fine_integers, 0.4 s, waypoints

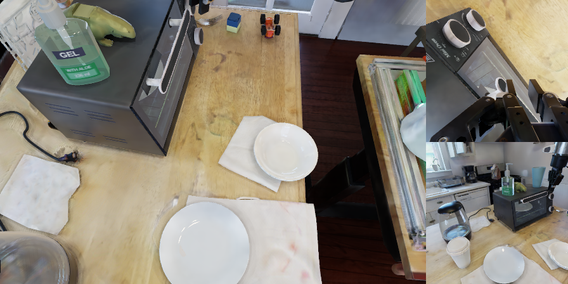R 563 -119 237, 11 1 -99, -70 71 -7, 23. Camera 509 346 574, 2 -46 -89, -100 -7 1
56315,-11934,23720,-11631,28036,-542,2303

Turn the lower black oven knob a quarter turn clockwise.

52132,-15191,20710,-1802,28758,4343,6026
